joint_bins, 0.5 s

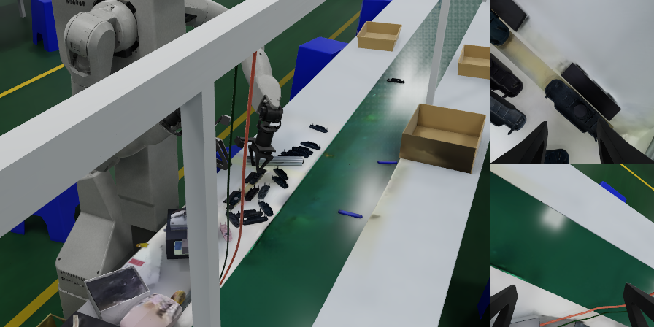R joints 14 8 -8 140 69 -46 67, 453 -244 318, 79 1 -61, 32 -86 40, 89. L joints 30 59 -69 -111 -24 2 70, 346 194 60, -18 -18 -97, -70 71 0, 42. Camera 1150 -1560 1169, -38 78 -49, 90 44 0

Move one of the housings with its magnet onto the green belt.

128 128 128 128 128 128 128 253 109 136 146 129 171 168 101 124
